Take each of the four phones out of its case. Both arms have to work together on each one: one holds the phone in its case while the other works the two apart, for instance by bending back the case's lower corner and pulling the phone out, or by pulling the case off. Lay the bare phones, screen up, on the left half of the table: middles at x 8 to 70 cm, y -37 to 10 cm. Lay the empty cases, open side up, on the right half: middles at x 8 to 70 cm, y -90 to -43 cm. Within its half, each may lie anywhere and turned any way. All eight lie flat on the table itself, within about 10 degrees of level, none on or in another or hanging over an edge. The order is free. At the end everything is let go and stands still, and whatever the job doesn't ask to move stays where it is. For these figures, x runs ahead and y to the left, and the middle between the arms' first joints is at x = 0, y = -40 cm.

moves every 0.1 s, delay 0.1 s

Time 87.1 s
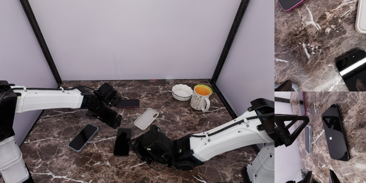C540 R489638337436553556550584479024 L464645371519592533585501447092

R498490501504508505500 L471496489502498497500
R496487503505509508500 L473494490502499497500
R495487505506510509500 L473496490502500497500
R494486506507511511500 L464500485501499498500
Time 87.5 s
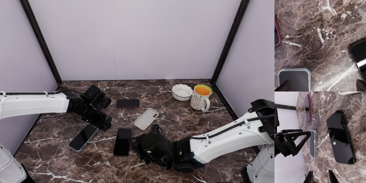C540 R490634338438545565543588480023 L451645367518592535587502451092

R494492504506508509500 L471499487
R494492505506509509500 L473498488501500497500
R494491505506509509500 L475499487501501497500
R494491504506509509500 L471503484499501498500
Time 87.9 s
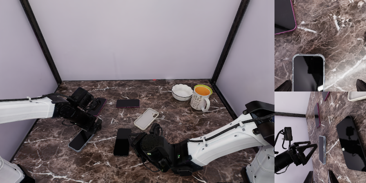C540 R488631340441536572535592483023 L441645365516591537589502455092

R494492503506508509500 L474502486
R493489503506508509500 L481501488499502498500
R493488503506507509500 L485504486498503499500
R493489502506507508500 L487505486498503499500
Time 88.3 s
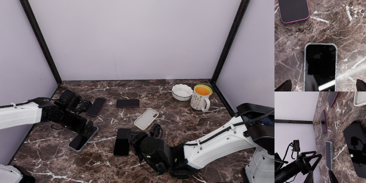C540 R488628343445525580524596486023 L432644362516590539591502458092

R493491501505506506500 L489505487498502499500
R494494500505505504500 L491504488497502499500
R494496499504503503500 L493505489497503499500
R494496499505503503500 L496505490497503500500
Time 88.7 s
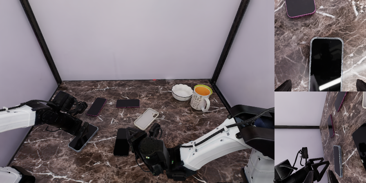C540 R487625344448519584517598489023 L428644361516590540591502459092

R493496499505504503500 L499506489497503500500
R492495500505504504500 L501505490497503499500
R493497498504503502500 L502505491497503499500
R494499496503501501500 L501504492497503499500
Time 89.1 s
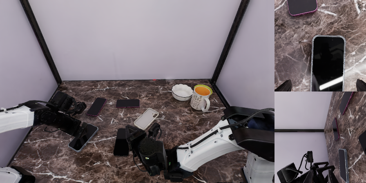C540 R487623346452512587512599493023 L427644360516590540591502458092

R495502495 L502504492497503499500
R494504494 L502504493497502499500
R494506494500498497500 L501503495
R494507494500498497500 L501502497
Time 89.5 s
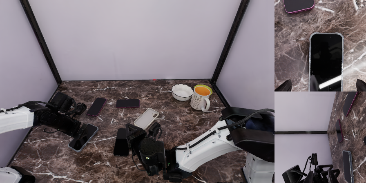C540 R487621346453509588509599494023 L427645359517591538590501457092

R494507495500498497500
R496506497500499497500
R498504499
hold
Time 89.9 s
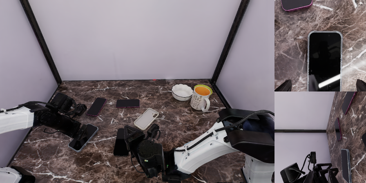C540 R485622345453510587511599495023 L427646358518591537590500456092

hold
hold
hold
hold
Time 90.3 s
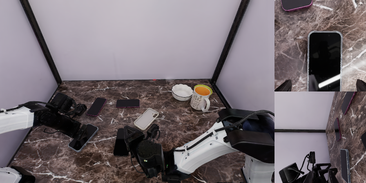C540 R485623345453511587512599494023 L427646358518591537590500456092

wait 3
L503507505500501501500
L507515510500502501500
L510524515
L512527518501503500500
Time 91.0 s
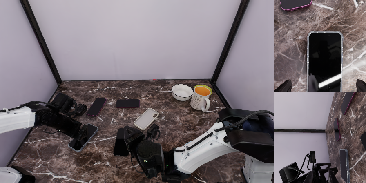C540 R485623345453511587512599494023 L428648359517592536590500456092

L512524519503503499500
L512514517504503498500
L511510516505503498500
L510509514504502498500
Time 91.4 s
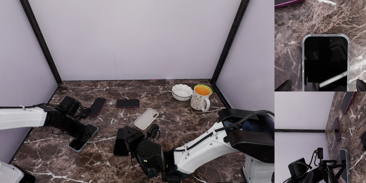C540 R485623345453511587512599494023 L429655362517593534589500455092

L509511512503502499500
L508510509
L507509508
L507508507
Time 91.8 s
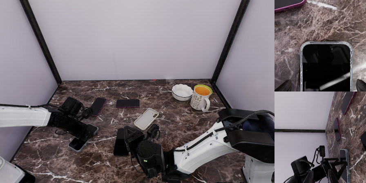C540 R485623345453511587512599494023 L431658364517592535589501455092

L507510507
L507511507
L506508506
L506504505
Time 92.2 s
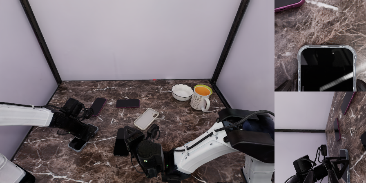C540 R485623345453511587512599494023 L431660365517592535589501455092

L505502504
L505502503
L505502502
L504502502
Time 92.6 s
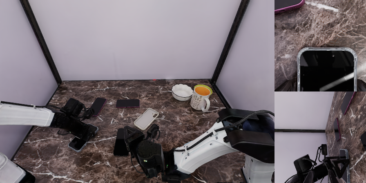C540 R485623345453511587512599494023 L431661366518592536589501455092

L504502502
L502502501
hold
hold
